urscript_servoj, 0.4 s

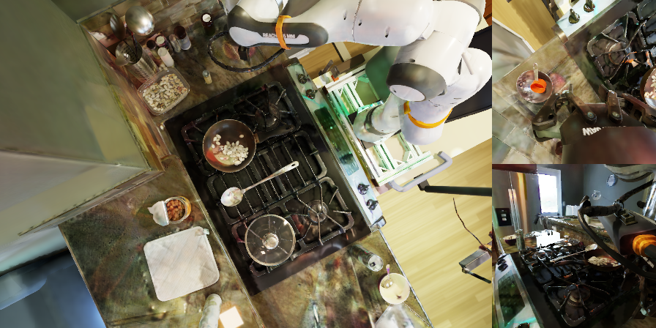R joints -22 15 -33 -106 14 110 -26, 369 -442 161, -4 18 -98, 58 81 13, 64. Camera 585 -29 1058, -3 -6 -100, -89 45 0
servoj([-0.3772, 0.2682, -0.5814, -1.8457, 0.2447, 1.9180, -0.4505])
rq_move(68)

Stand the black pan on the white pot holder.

servoj([-0.2834, 0.0484, -0.5739, -2.1042, 0.2982, 2.0753, -0.2008])
rq_move(69)
